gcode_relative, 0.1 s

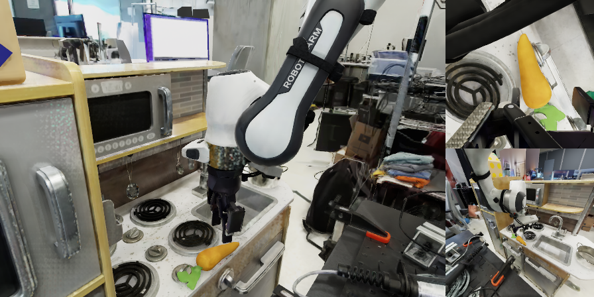R 561 14 158, 0 1 -100, -90 44 0, 57. Camera 248 400 552, 59 -71 -37, -76 -65 4

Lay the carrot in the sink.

G91 G1 X-0.6 Y1.4 Z-1.4 A0.1 B-0.1 C0.9 S56.7
